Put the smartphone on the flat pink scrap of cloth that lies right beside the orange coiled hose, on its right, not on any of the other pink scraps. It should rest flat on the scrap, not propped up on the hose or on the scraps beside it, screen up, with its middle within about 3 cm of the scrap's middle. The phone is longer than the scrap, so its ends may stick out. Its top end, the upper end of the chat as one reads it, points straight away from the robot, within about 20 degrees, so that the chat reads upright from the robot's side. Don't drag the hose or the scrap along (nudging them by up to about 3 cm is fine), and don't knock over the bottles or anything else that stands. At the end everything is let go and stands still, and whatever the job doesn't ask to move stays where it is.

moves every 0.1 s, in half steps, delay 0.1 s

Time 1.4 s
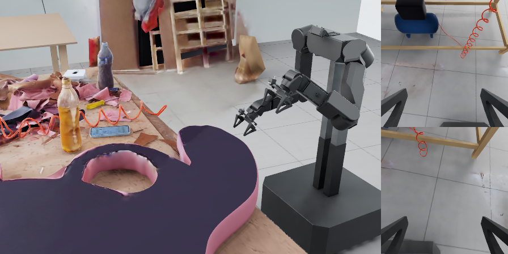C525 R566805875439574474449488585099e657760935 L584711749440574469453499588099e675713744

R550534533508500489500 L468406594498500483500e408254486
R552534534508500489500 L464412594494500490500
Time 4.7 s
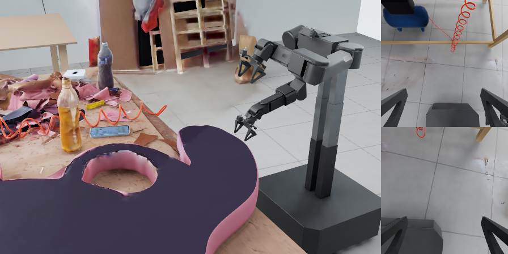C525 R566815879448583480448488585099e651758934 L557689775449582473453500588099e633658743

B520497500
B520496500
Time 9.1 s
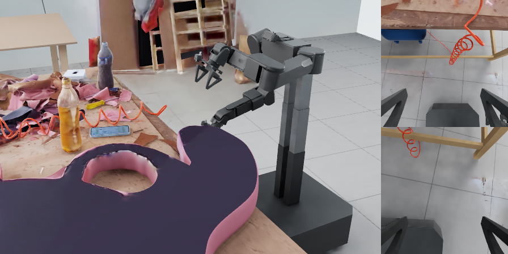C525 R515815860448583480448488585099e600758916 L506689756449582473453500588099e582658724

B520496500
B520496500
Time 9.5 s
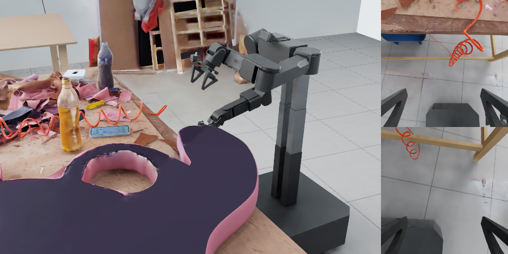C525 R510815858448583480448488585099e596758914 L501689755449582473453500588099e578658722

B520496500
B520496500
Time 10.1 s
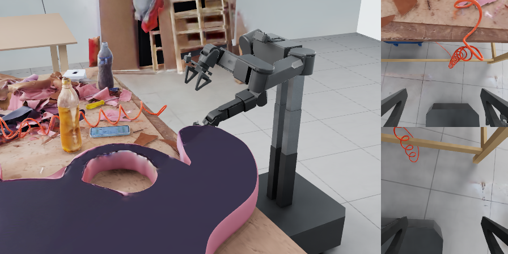C525 R503815855448583480448488585099e589758911 L494689752449582473453500588099e571658719

B520496500
B520496500
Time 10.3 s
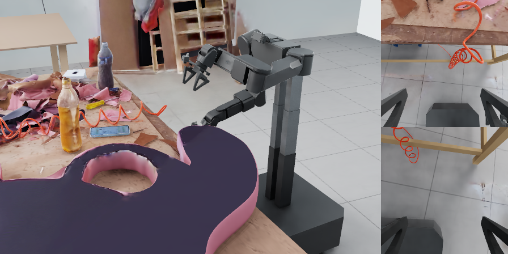C525 R501815855448583480448488585099e586758910 L492689751449582473453500588099e568658718

B520496500
B520496500
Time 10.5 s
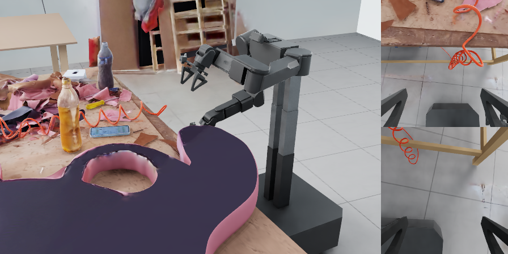C525 R498815854448583480448488585099e584758910 L490689750449582473453500588099e566658718

B520496500
B520496500
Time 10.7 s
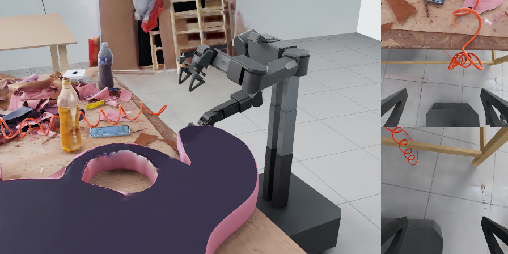C525 R496815853448583480448488585099e582758909 L487689749449582473453500588099e563658717

B520497500
B520497500
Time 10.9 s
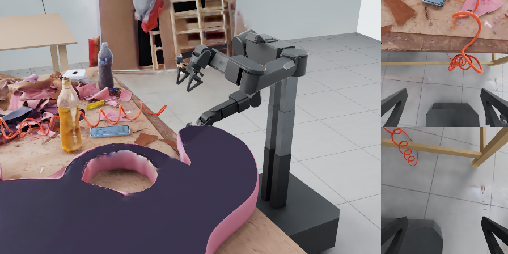C525 R494815852448583480448488585099e579758908 L485689749449582473453500588099e561658716

B520497500
B520496500
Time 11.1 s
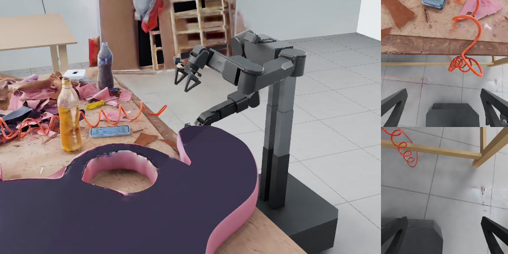C525 R491815851448583480448488585099e577758907 L483689748449582473453500588099e559658715

B520496500
B520496500
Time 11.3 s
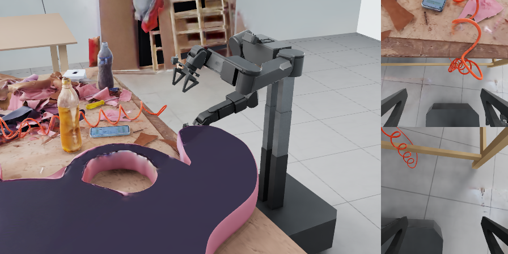C525 R489815850448583480448488585099e575758906 L480689747449582473453500588099e557658714

B520496500
B520496500
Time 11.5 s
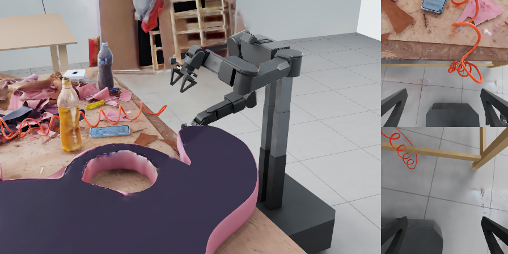C525 R487815849448583480448488585099e572758905 L478689746449582473453500588099e554658713

B520496500
B520496500
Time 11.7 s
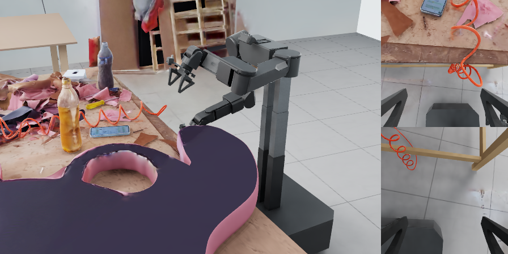C525 R484815848448583480448488585099e569758904 L475689745449582473453500588099e551658712

B520496500
B520497500
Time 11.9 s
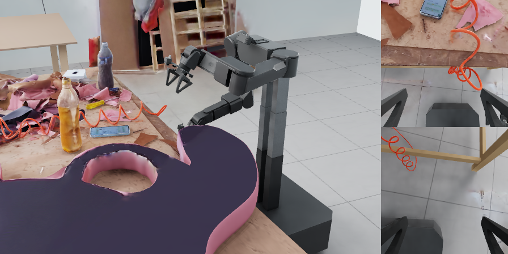C525 R482815848448583480448488585099e568758903 L473689744449582473453500588099e549658712

B520497500
B520497500
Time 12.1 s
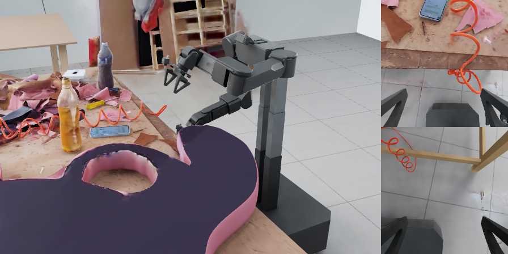C525 R480815847448583480448488585099e565758903 L471689743449582473453500588099e547658711

B520496500
B520496500
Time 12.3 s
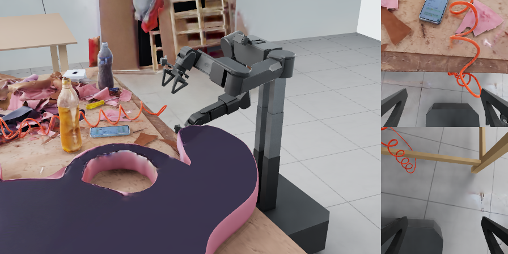C525 R477815846448583480448488585099e563758902 L469689742449582473453500588099e545658710

B520496500
B520496500
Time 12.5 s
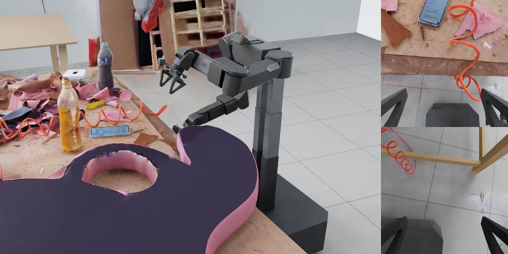C525 R475815845448583480448488585099e561758901 L466689742449582473453500588099e542658709

B520496500
B520496500
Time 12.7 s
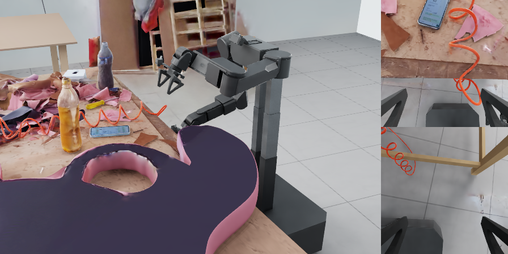C525 R473815844448583480448488585099e558758900 L464689741449582473453500588099e540658708

B520496500
B520497500
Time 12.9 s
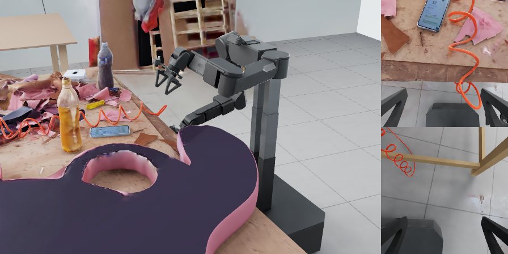C525 R470815843448583480448488585099e556758899 L462689740449582473453500588099e538658707

B520497500
B520497500
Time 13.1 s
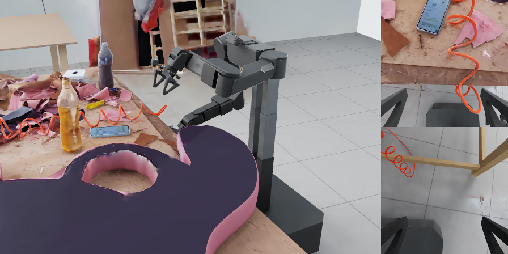C525 R468815842448583480448488585099e554758898 L459689739449582473453500588099e535658706

B520496500
B520496500
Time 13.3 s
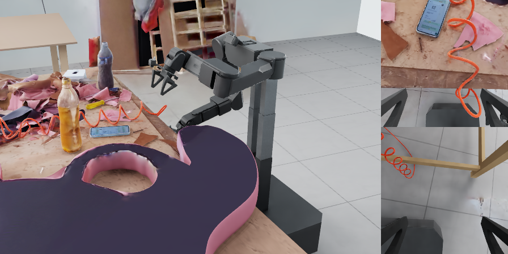C525 R466815842448583480448488585099e551758897 L457689738449582473453500588099e533658705

B520496500
B520496500
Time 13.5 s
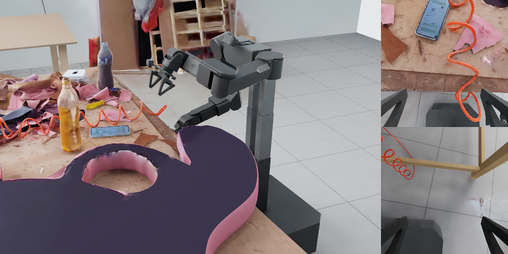C525 R463815841448583480448488585099e549758896 L455689737449582473453500588099e531658705

B520496500
B520496500
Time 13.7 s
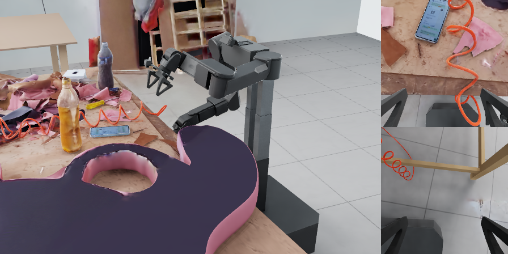C525 R461815840448583480448488585099e547758896 L452689736449582473453500588099e528658704

B520496500
B520496500
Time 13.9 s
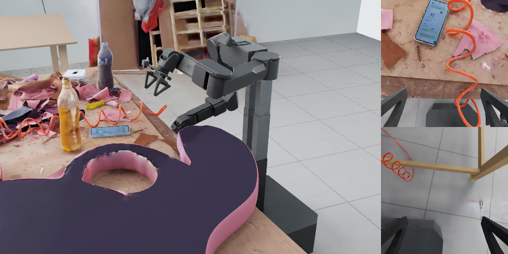C525 R459815839448583480448488585099e544758895 L450689736449582473453500588099e526658703

B520497500
B520497500
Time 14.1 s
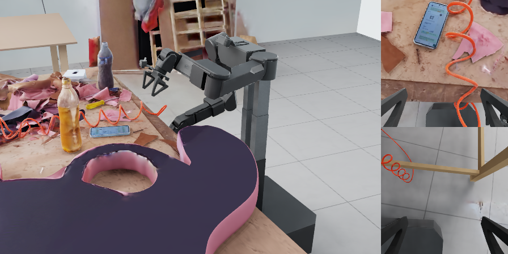C525 R456815838448583480448488585099e542758894 L448689735449582473453500588099e524658702

B520497500
B520496500
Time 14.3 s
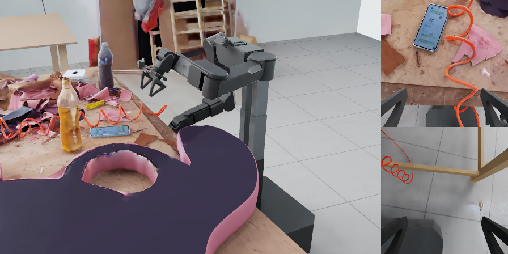C525 R454815837448583480448488585099e540758893 L445689734449582473453500588099e521658701

B520496500
B520496500
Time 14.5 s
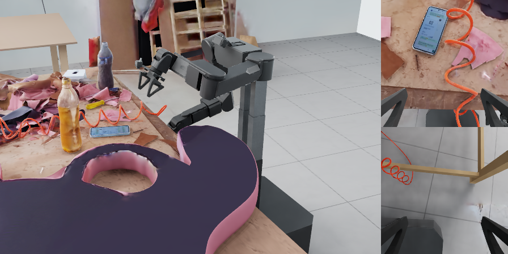C525 R452815836448583480448488585099e537758892 L443689733449582473453500588099e519658700

B520496500
B520496500
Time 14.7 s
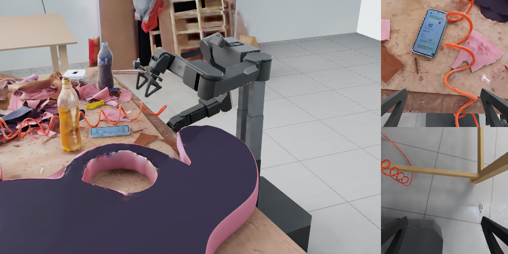C525 R449815836448583480448488585099e535758891 L441689732449582473453500588099e517658699

B520496500
B520496500
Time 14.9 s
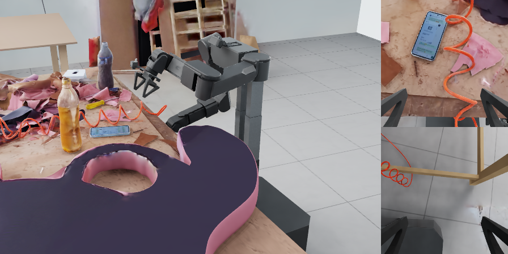C525 R447815835448583480448488585099e533758890 L438689731449582473453500588099e514658699

B520497500
B520497500
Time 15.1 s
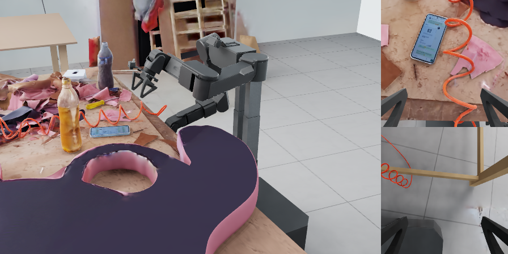C525 R445815834448583480448488585099e530758890 L436689730449582473453500588099e512658698

B520497500
B520496500
